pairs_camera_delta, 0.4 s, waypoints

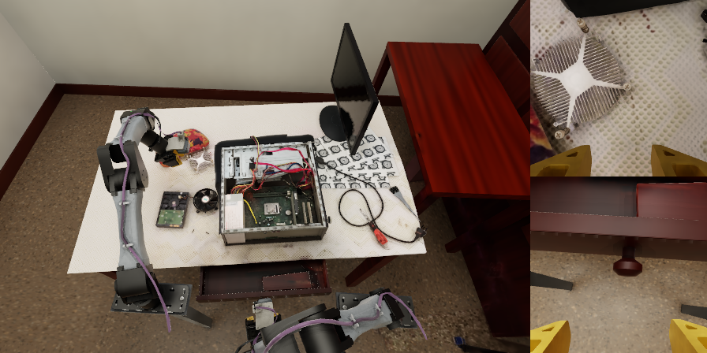R -8 451 908, -11 -10 99, 99 -11 10, 54. L -326 -69 1097, 50 43 75, -2 87 -49, 30. Camera 1003, 0 -52 -85

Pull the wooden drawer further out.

R: position x=+6 y=-6 z=+0 rotation rx=+2.3 ry=+1.3 rz=-1.1 grip=-1 | L: position x=+8 y=+10 z=-3 rotation rx=-2.9 ry=+1.5 rz=-0.8 grip=-1
